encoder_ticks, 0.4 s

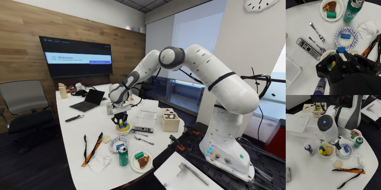R joints 13 51 11 -90 -5 127 35, 577 255 135, -24 -1 -97, 19 98 -6, 29. Camera -32 574 650, 70 -63 -34, -66 -75 2
2197,2631,2169,1024,1986,3495,2445,29

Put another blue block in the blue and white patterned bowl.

2237,2752,2172,1159,2015,3448,2514,0
